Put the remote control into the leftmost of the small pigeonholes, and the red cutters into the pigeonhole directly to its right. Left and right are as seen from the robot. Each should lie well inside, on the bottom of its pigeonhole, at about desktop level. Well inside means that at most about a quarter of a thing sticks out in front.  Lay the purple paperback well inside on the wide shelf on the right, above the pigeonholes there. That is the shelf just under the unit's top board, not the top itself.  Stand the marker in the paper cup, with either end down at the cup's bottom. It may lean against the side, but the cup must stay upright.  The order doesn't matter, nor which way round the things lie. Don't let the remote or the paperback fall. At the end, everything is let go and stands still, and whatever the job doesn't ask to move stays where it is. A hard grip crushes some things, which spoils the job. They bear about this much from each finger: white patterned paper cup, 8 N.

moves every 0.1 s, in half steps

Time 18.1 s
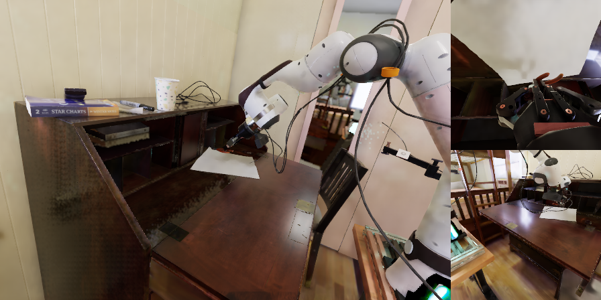C519 R513586501445579526457500410010e592477396

R489486397493510486491
R494486410493508488491
R491486406494508488491
R490488403494508490491
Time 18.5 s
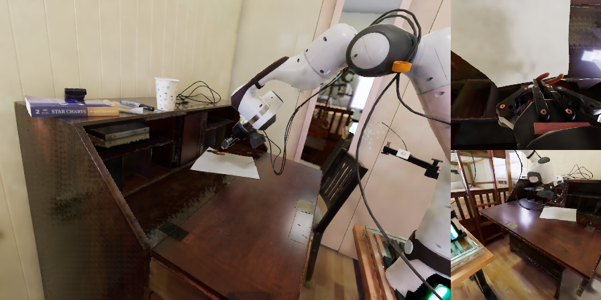C519 R508585490449582526455500411010e589474390

R487488398494508490491
R494490412494506490491
R492488410496506491491
R491490407496506491491
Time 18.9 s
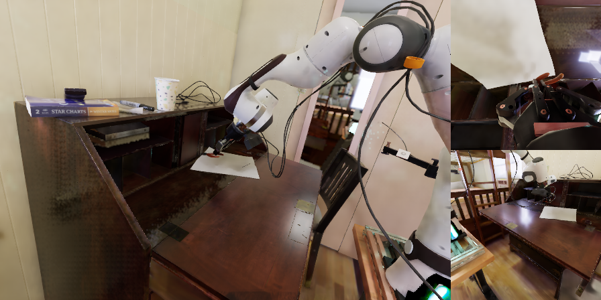C519 R502585479452584526453500412010e587472384

R488490401496506493491
R493490414497504493491
R492490412497502495491
R492492410497502495491
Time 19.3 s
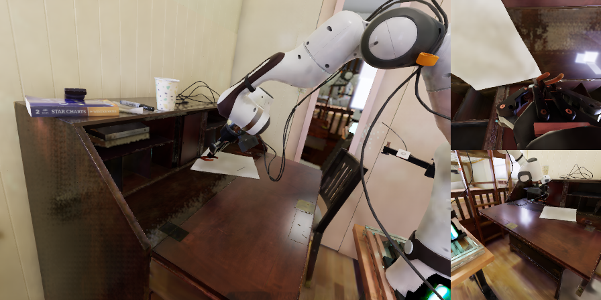C519 R497585468454585525452500412010e586470378

R488492403497502495491
R495492417497504495491
R491492414
R490492411499502496491
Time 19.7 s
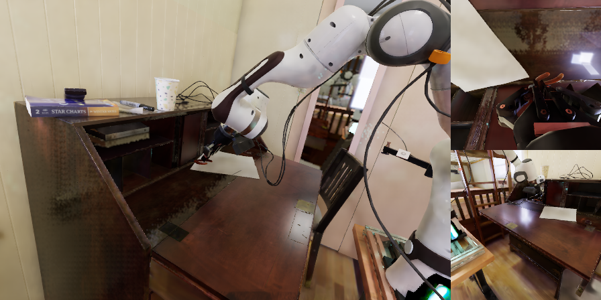C519 R491586456455586525452500412010e585469373

R487494405
R492492418
R491494416499500498491
R491494414
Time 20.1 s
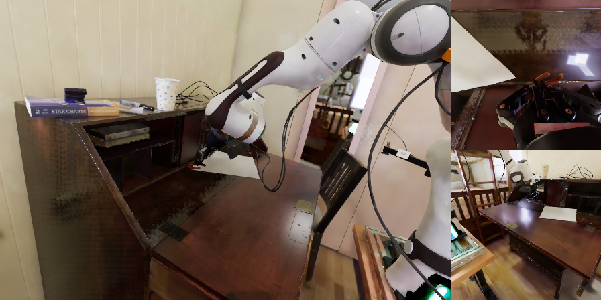C519 R486586445455586524452500412010e583469367

R488494409499498498491
R493494422
R492494418
R491494416
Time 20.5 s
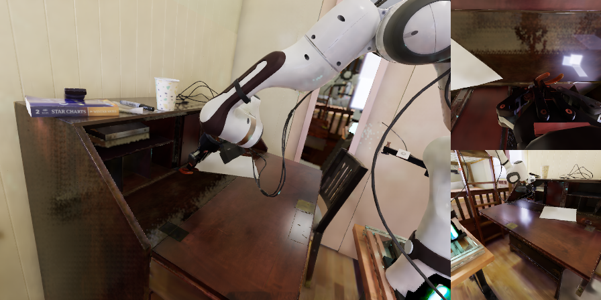C519 R480586434455586523454500411010e582469362

R486496409
R492496422500500498491
R485500425502500500491
R478506429
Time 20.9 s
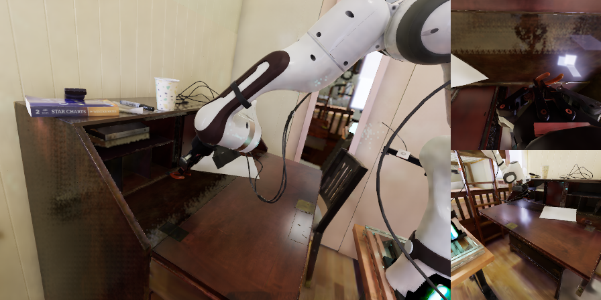C519 R476586423454586523455499411010e581469357

R469510429502500500491
R476512443
R457518465506500508491
R437524487509502512491
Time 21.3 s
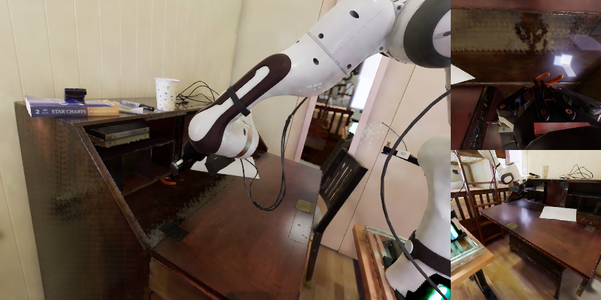C519 R470586414453585523456500410010e580470353

R431526498509502514491
R421534514508504516491
R415536529508504520491
R420534537508504520491
